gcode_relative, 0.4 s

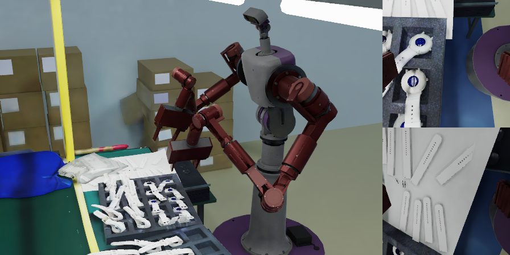R 477 -140 119, 39 -15 -91, -89 -31 -33, 92. L 454 155 114, 4 -56 -82, -100 -7 -1, 92. Base. Camera 816 1711 861, -23 -91 -34, -97 24 0

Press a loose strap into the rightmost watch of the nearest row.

M100 (base) 19.2 2.5 -0.6
